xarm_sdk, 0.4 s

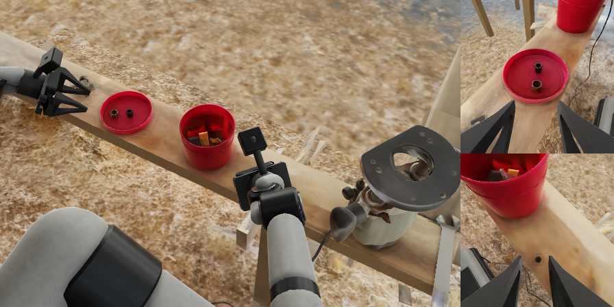R 490 -158 59, 45 54 -71, 77 -64 0, 30. L 499 262 59, 44 -77 -47, -87 -50 1, 47. Camera -14 -384 921, 51 27 -82, 47 -88 0
right.set_servo_cartesian([490.3, -157.8, 59.1, -179.9, -44.6, 50.2])
right.set_gripper_position(283)
left.set_servo_cartesian([499.4, 261.9, 58.6, 179.2, -61.7, -59.4])
left.set_gripper_position(448)

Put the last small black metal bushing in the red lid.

right.set_servo_cartesian([490.3, -160.8, 50.1, -180.0, -44.6, 49.9])
right.set_gripper_position(292)
left.set_servo_cartesian([499.6, 262.0, 58.9, 179.3, -61.7, -59.5])
left.set_gripper_position(458)
